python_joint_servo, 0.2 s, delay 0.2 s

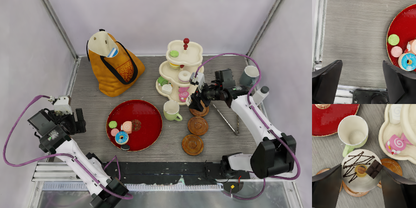R joints 12 75 61 -38 -39 -37, 287 -147 188, 32 72 -62, 90 -43 -3, 60. L joints 48 38 52 -63 32 31, 163 378 214, 76 7 -64, 9 -100 0, 71. Camera -176 13 961, 50 2 -87, 1 -100 -2
right.servo_j([0.211, 1.305, 1.057, -0.668, -0.677, -0.651])
right.gripper.move(0.060)
left.servo_j([0.840, 0.660, 0.905, -1.094, 0.551, 0.541])
left.gripper.move(0.071)

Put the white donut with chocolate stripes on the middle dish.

right.servo_j([-0.115, 1.582, 1.208, -0.338, -1.066, -0.688])
right.gripper.move(0.047)
left.gripper.move(0.072)
